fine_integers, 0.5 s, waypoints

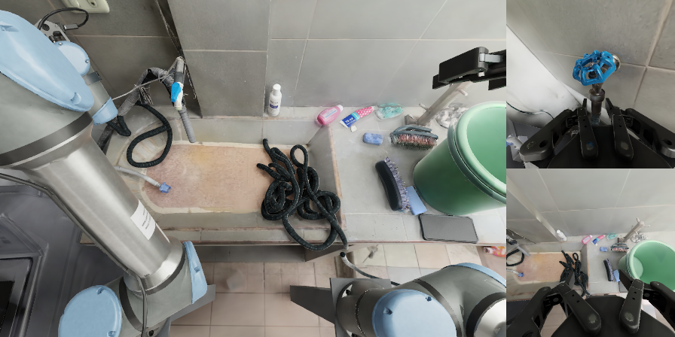R 376 -346 610, 46 0 -89, -1 -100 -1, 88. L 678 618 360, 52 66 -54, 62 -73 -28, 40. Camera 71 1 921, 42 0 -91, 1 -100 0
37597,-34593,60987,-30484,151,-7389,8755,67751,61754,36018,-22681,-6471,-10456,4005

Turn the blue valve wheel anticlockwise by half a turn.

37598,-34593,60988,-30484,150,-7389,8760,67542,61756,37557,-25742,-3230,-11864,8758
